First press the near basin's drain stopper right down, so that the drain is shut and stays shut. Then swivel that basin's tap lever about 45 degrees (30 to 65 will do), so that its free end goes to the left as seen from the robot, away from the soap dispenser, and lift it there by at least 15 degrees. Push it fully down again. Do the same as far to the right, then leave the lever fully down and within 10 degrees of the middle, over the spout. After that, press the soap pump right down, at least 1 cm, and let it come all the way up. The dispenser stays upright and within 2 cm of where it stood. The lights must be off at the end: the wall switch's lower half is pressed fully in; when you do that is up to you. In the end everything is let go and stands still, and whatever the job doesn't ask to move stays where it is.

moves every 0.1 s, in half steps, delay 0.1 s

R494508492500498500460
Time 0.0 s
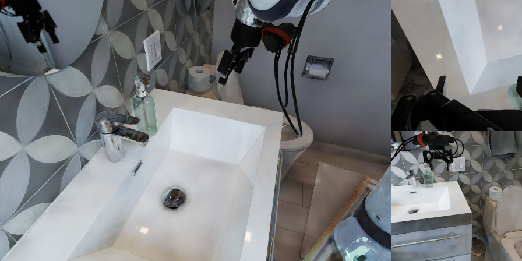C541 R520587406479597509442495419084e608488315

R487516484500496500460
R471536465503492501460
R456552448504490503460
R437574428504486504460
R427588413504484504460
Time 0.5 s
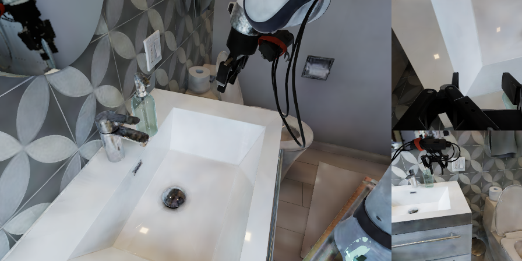C541 R515593400479597509447496415045e606488316

R417604401505482506460
R411614395505482506464
R407624390505482506473
R404630389505482506483
R404632394504482504491
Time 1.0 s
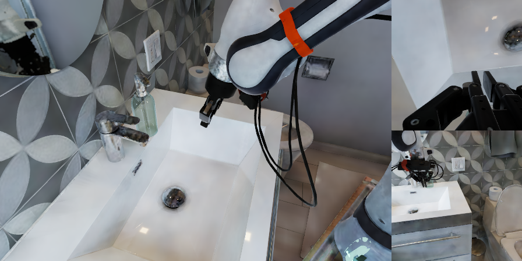C541 R499614380475596510459498409001e595489321

R404634398504484504500
R410632409503486505500
R415630420503486505500
R422618438502490504500
R428610454501492502500
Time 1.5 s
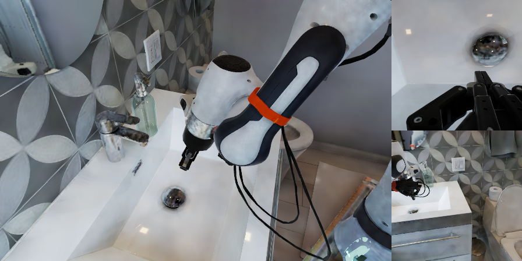C541 R485637361471595509469500405000e575494330

R441594476
R450584489
R462568501
R474556506
R481544507
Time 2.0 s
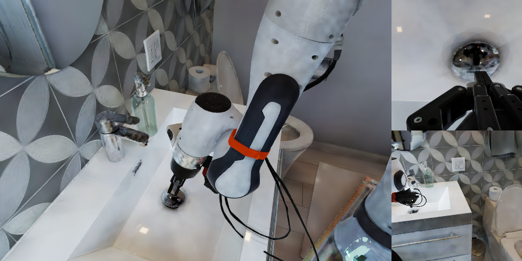C541 R479652356472596508471500404000e558502334

R486536507
R487530506
R489526505
R489518505
R491514504
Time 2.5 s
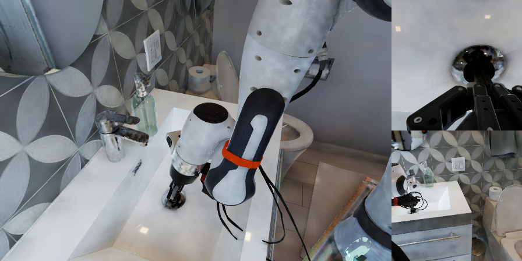C541 R478656357471595508471500404000e553505335

R491514504
R493514504
R493514504
R493514504
R493514504
R496514502
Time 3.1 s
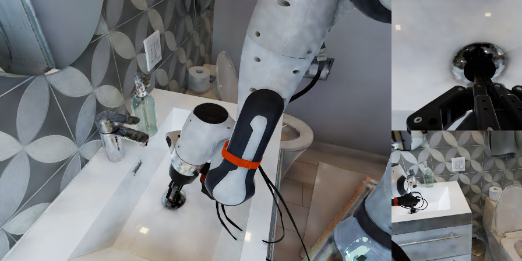C541 R477656357470595509471500404000e553506335

R500514500
R502514499
R504514498
R504514498
R504514498
R504514498
R504514498
R504514498
R506498499504492498500
R510480502507484501500
R515440504517464503500
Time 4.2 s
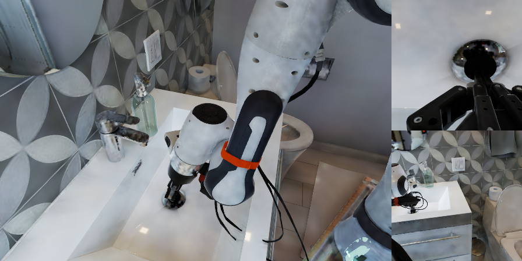C541 R477656357470595509473501404000e554505335

R523398506525446505500
R531350509535428507500
R539312507538418508500
R544298503541416506500
R550300502541416502500
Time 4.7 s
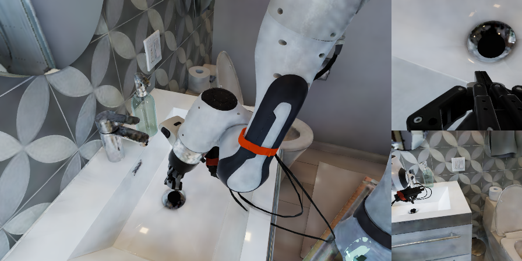C541 R476638360461591513513520403000e566498331

R547308505545418500500
R539318503544420498500
R526322498547418496500
R516324501550416497500
R509332504550420497500
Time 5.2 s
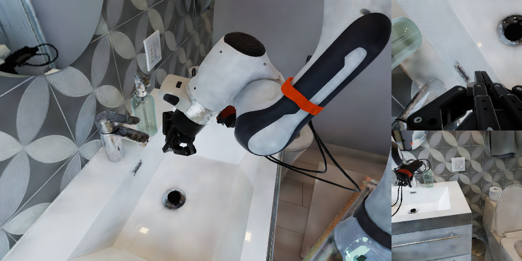C541 R476608363453586518556545431000e592489327

R502342508548424498500
R503372505539438498500
R504400503532452497500
R511436499521468496500
R513462496512482496500
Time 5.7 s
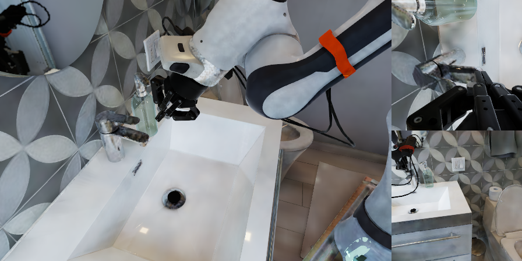C541 R474587366446582520575558467000e607489327

R515476495505490497500
R515482495504494498500
R515482495502494499500
R515482495
R513484496
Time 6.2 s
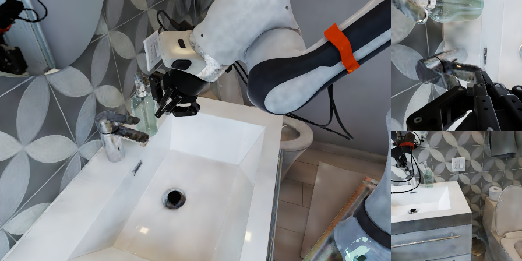C541 R474585366446582520577557471000e610489327

R511488495
R509494496
R506502495
R504506496
R501506497
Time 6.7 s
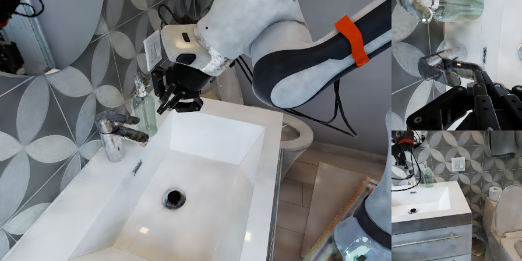C541 R476583365446582520577558472000e613489328

R499504498
hold
hold
hold
hold
hold
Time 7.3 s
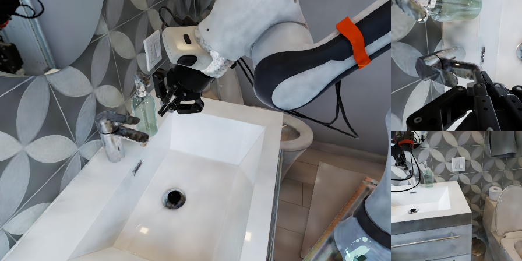C541 R476584365446582520577557472000e613489328

hold
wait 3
R471518521502500499500
R445536541504498498500
R418552550
R397562554
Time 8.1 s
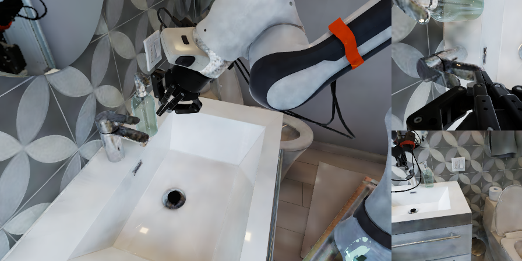C541 R473586368445582519577558472000e607489328

R394558542504502498500
R397548531
R424528500494512501500
R450508471487520504500
R463496449477528507500
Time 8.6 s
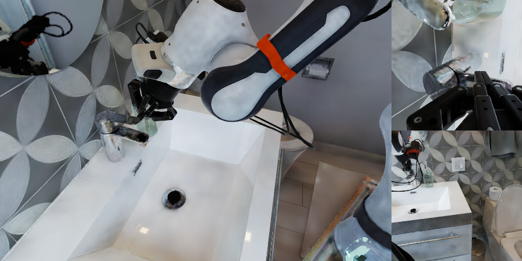C541 R460594371446582519576557469000e589489329

R470490437471534510500
R470492430470534511500
R468492427467536510500
R471494438470532508500
R474494448474528506500
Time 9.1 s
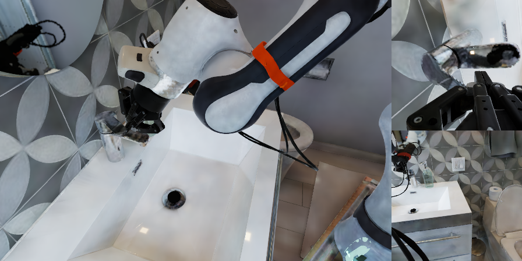C541 R455593358445582514564553444000e587490327

R485496465484520504500
R494498479492512502500
R515498481496506500500
R538500481
R531506464498500501500
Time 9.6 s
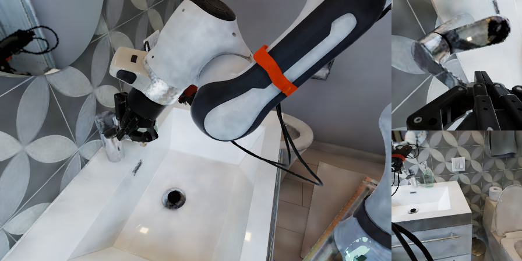C541 R454594353444582512559550437000e587490326

R522510451496500502500
R492516453
R465522462496500502500
R455506496
R451492522
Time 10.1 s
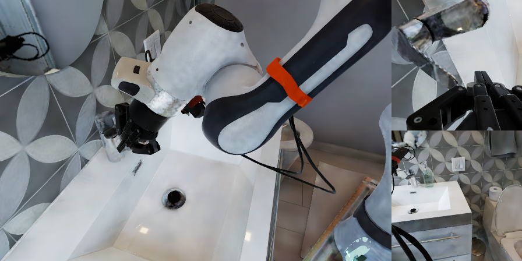C541 R454595345443582509559549436000e587489326

R458472532504502498500
R472460534
R485456528504502496500
R487442536
R490446534
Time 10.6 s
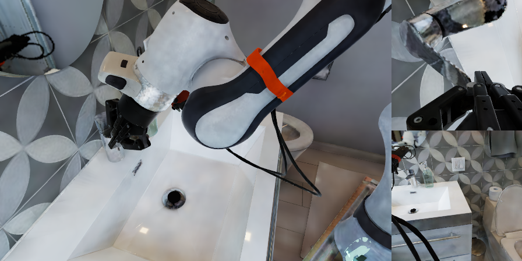C541 R450592348444582510560548436000e585490325

R494454532
R496464529
R497472526
R498476523
R498480523
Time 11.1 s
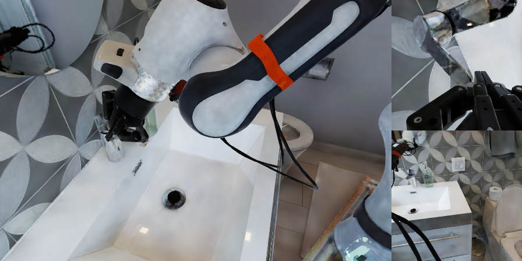C541 R449588349444582510560549437000e587490326

R500488518
R501496511
hold
R501506497
R500506496
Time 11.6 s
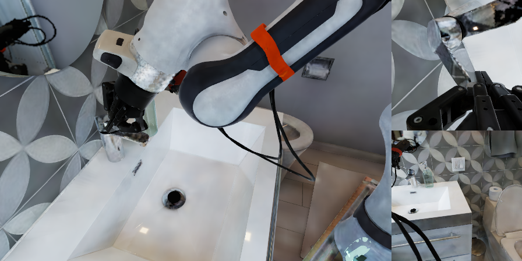C541 R449586352444582512559550436000e588489326

R499506494
R499506494
R500506496
R500506496
R500506496
R500506496
R500506496
R516490479496504500500
R532474462492510502500
R512432471494506501500
R494392487
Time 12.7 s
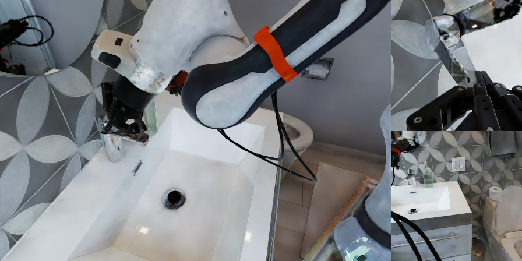C541 R449584350444582512556549433000e589489326

R482412513
R475448526
R479500538501498497500
R483534547
R484558535
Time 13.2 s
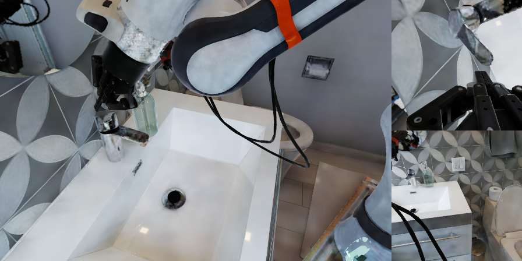C541 R447574355444582513555549433000e591489326

R484568521
R490560494
R499548471
R505538466
R514538462
